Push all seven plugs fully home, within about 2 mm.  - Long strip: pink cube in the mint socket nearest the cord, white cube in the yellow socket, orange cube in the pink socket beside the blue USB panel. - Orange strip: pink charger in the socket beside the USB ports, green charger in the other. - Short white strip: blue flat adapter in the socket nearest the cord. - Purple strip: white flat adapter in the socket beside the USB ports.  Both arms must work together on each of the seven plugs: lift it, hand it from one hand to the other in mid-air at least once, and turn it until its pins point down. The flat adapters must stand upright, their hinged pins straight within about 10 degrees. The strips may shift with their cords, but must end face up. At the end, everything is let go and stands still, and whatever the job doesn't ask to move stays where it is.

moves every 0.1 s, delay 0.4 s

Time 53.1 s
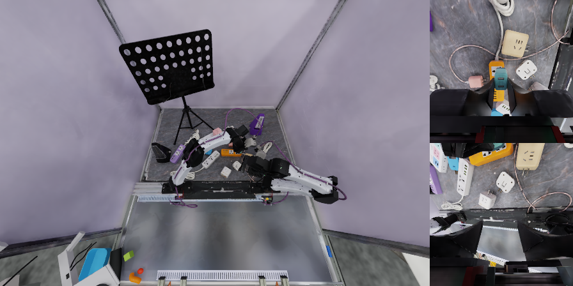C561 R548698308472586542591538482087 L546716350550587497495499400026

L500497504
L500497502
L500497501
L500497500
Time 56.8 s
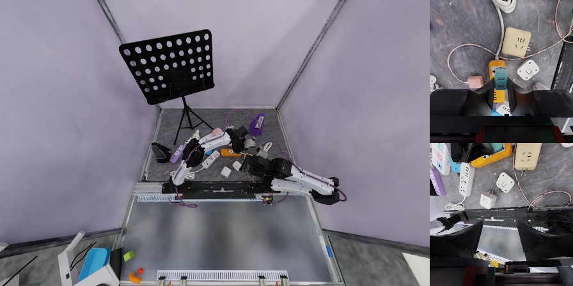C561 R549697308472586542590539480087 L546717350549587498495501400026

L501508501
L501507501
L501507501
L501507500
L501507500
L500506500
L500505500
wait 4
L501503501501500499490
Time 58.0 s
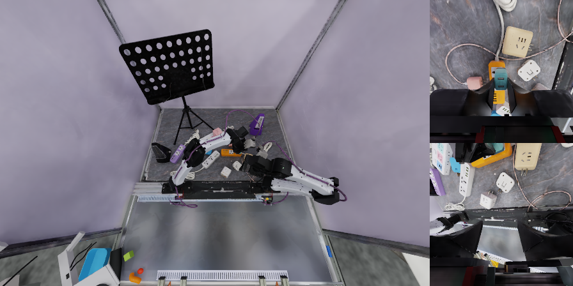C561 R549697308472586542590539480087 L546719351549587498495500400026

L503506503501499498490
L501510502501499499490
L498512499500499501490
L495514498
L493518497498499504490
L492521497498499505490
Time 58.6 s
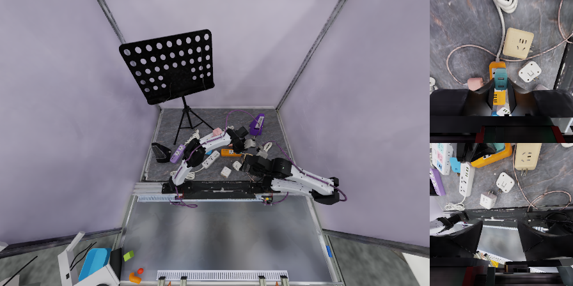C561 R549697308472586542590539480087 L547719351550586499495501400026

L492521497497499505490
L490525496497499506490
L489528495497499507490
L489528495497499507490
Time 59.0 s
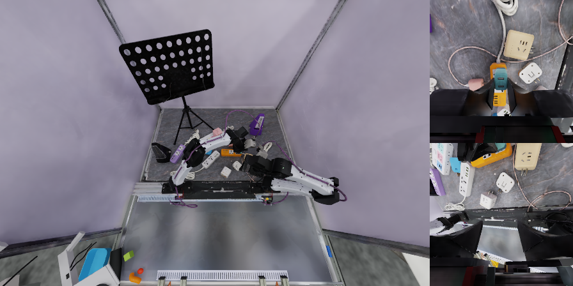C561 R549697308472586542590539480087 L547719351551586499495502400026

L487532495496499508490
L486536494495499509490
L486536494496499509490
L485539493495499510490
L483543493495499511490
L483543493495499511490
L482547492494499512490
L480550492494498513490
L480550492494498513490
L500500500500500500490
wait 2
L499502500
L499498500
L499494499
L497495498499500502490
L494496497499499503490
L493496497498499503490
L493496499499499503490
L493496499499499503490
L494495499499499503490
L494495499
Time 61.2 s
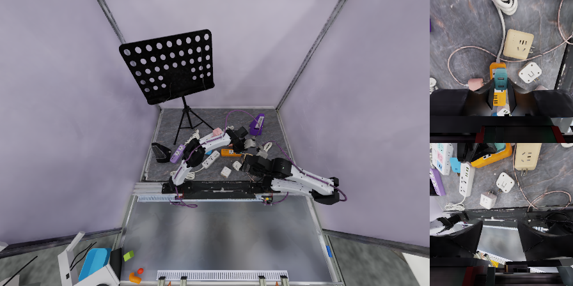C561 R549697308472586542590539480087 L547719351551586499495502400026

L495496499
L497496501
L499496502
L500497503
